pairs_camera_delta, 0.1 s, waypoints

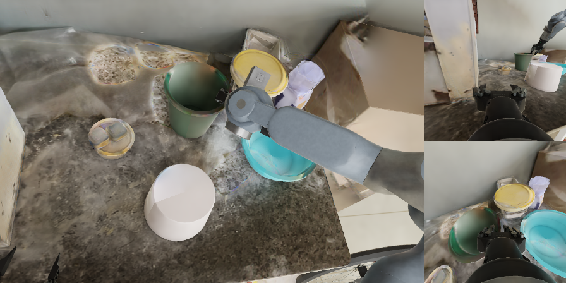R 42 -124 908, -12 -19 97, 88 44 20, 33. L -381 240 665, 3 -68 73, 97 19 14, 90. Camera 857, 25 -49 -84

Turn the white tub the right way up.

R: position x=+2 y=+0 z=-19 rotation rx=+0.0 ry=-0.1 rz=-0.2 grip=+2 | L: position x=+42 y=-11 z=+21 rotation rx=-0.1 ry=+4.8 rz=+7.2 grip=-41
